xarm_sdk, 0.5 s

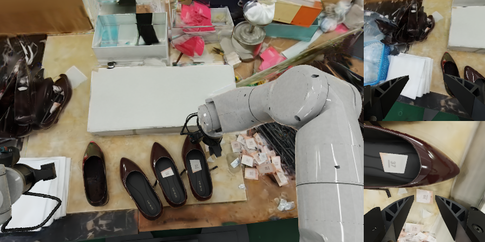R 400 -153 22, -1 0 -100, 98 21 -1, 48. L 289 369 231, 38 21 -90, 18 -97 -15, 89. Camera 101 -20 915, 41 -3 -91, -8 -100 0
right.set_servo_cartesian([400.3, -152.8, 22.1, -179.6, 0.1, 102.1])
right.set_gripper_position(455)
left.set_servo_cartesian([288.8, 369.2, 231.3, -170.7, -24.1, 6.4])
left.set_gripper_position(838)

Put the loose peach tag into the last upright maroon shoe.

right.set_servo_cartesian([401.4, -153.1, 12.7, -179.7, 0.1, 101.8])
right.set_gripper_position(445)
left.set_servo_cartesian([288.8, 369.3, 231.2, -170.6, -24.1, 6.4])
left.set_gripper_position(840)
